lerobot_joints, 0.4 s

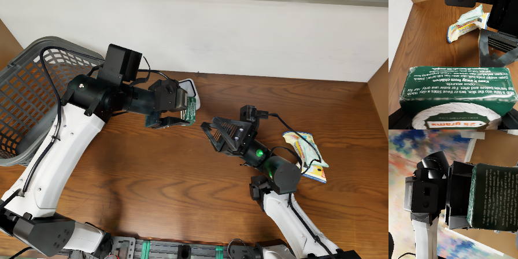R joints 12 71 29 78 -49 106, 269 -57 377, 36 86 37, 36 25 -90, 91. L joints -20 91 102 -62 47 61, 314 11 358, 17 -82 -54, -96 -3 -27, 56. Camera 1 -30 847, 48 2 -88, 7 -100 1
{"right_j1.pos": 11.7, "right_j2.pos": 70.8, "right_j3.pos": 28.9, "right_j4.pos": 78.1, "right_j5.pos": -49.4, "right_j6.pos": 106.0, "right_grip.pos": 93, "left_j1.pos": -19.5, "left_j2.pos": 91.2, "left_j3.pos": 102.0, "left_j4.pos": -61.5, "left_j5.pos": 46.6, "left_j6.pos": 60.5, "left_grip.pos": 57}

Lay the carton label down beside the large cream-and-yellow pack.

{"right_j1.pos": 11.8, "right_j2.pos": 72.7, "right_j3.pos": 26.9, "right_j4.pos": 79.3, "right_j5.pos": -47.3, "right_j6.pos": 106.8, "right_grip.pos": 94, "left_j1.pos": -19.3, "left_j2.pos": 89.5, "left_j3.pos": 104.1, "left_j4.pos": -61.6, "left_j5.pos": 49.7, "left_j6.pos": 60.7, "left_grip.pos": 46}
